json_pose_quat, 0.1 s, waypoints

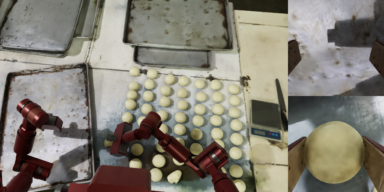R 322 131 27, 5 56 -83, 100 -9 0, 49. L 349 414 64, 4 1 -100, -1 -100 -1, 74. Camera 22 -39 1114, 46 3 -89, 9 -100 2
{"right": {"position": [0.322, 0.131, 0.027], "rotation": [0.200, -0.704, -0.646, -0.216], "gripper": 0.049}, "left": {"position": [0.349, 0.414, 0.064], "rotation": [0.005, -1.000, 0.003, -0.022], "gripper": 0.074}}

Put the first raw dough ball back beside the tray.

{"right": {"position": [0.322, 0.130, 0.019], "rotation": [0.198, -0.707, -0.645, -0.214], "gripper": 0.047}}
